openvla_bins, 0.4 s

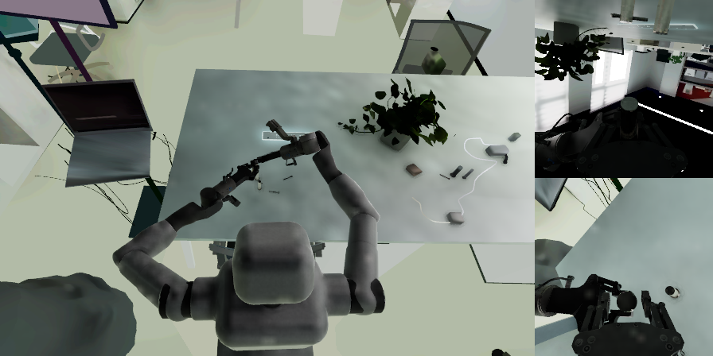R -46 -74 1190, -79 20 59, 51 -32 80, 43. L -53 -50 1205, 65 -51 56, -76 -48 44, 19. Camera 1151, 3 -55 -83

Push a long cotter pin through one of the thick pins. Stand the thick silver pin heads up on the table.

128 128 128 128 128 128 0 128 128 128 128 128 128 0
